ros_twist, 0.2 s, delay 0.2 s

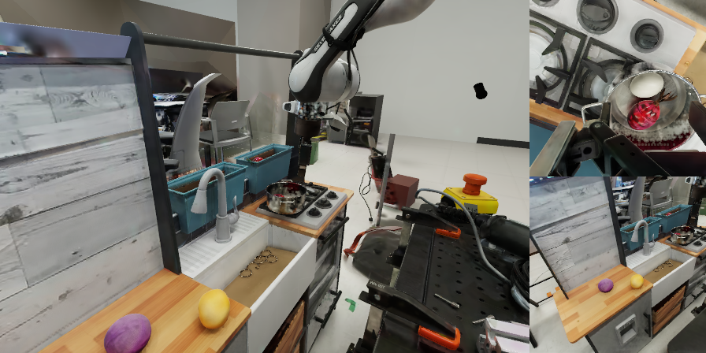R 682 -279 265, 8 1 -100, -47 88 -3, 74. Camera 299 455 542, 55 -76 -34, -81 -58 0

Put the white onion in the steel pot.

twist: {linear: {x: -0.062, y: -0.022, z: 0.059}, angular: {x: 0.02, y: -0.01, z: -0.11}}
gripper: {position: 0.089}
